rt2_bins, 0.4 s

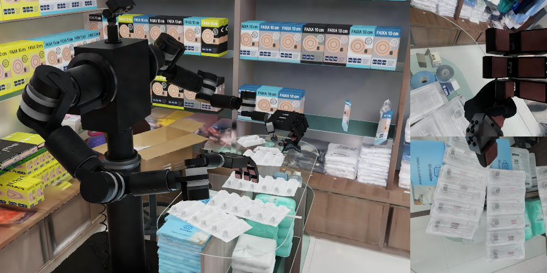R 514 -150 111, -64 55 -53, 76 40 -51, 117, tips -37 84 168, 69 208 225, 69 236 200, 64 257 170. L 692 468 78, 30 -74 -60, -93 -37 0, 0, tips -17 -101 152, -16 -105 125, -28 -105 87, -27 -124 63. Camera 995 -1610 873, -32 88 -34, 94 35 0

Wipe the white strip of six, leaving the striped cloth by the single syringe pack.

0 123 112 135 128 128 128 0 128 128 128 128 128 128 128 128 128 128 128 128 114 203 123 130 128 125 255 128 128 128 128 128 128 128 128 128 128 128 128
